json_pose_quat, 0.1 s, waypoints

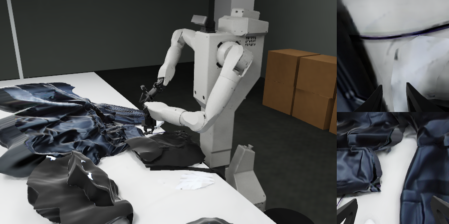R 388 -457 184, 77 1 -64, 1 -100 0, 89. L 405 -227 39, -9 -25 -97, -95 31 1, 30. Camera 967 1698 927, -32 -88 -34, -94 34 0
{"right": {"position": [0.388, -0.457, 0.184], "rotation": [0.003, -0.906, -0.002, -0.423], "gripper": 0.089}, "left": {"position": [0.405, -0.227, 0.039], "rotation": [0.108, 0.584, -0.801, 0.075], "gripper": 0.030}}

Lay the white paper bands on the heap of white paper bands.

{"right": {"position": [0.389, -0.457, 0.185], "rotation": [0.002, -0.906, -0.004, -0.423], "gripper": 0.090}, "left": {"position": [0.404, -0.229, 0.032], "rotation": [0.102, 0.577, -0.807, 0.073]}}
